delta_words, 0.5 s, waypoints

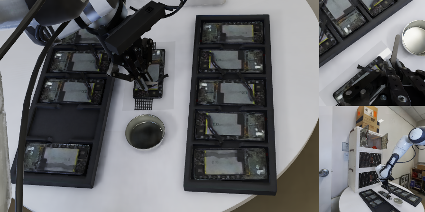R -126 802 584, 34 89 -30, -68 1 -74, 10. Camera 864, -10 83 54, 99 12 0

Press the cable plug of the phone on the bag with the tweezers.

R right 2 down 6 near 1 tipnear 1 close 10
